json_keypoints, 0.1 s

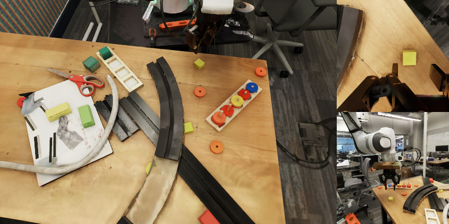R 352 66 89, -1 -3 -100, -61 79 -1, 46. Camera 805 -63 535, -45 3 -89, 5 100 0
{"arm": {"points": [354.1, 69.6, 208.8, 372.6, 40.1, 89.3, 332.1, 92.7, 88.4]}}

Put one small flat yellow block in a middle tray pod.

{"arm": {"points": [355.7, 69.8, 198.7, 376.4, 43.8, 78.7, 334.6, 95.3, 78.7]}}
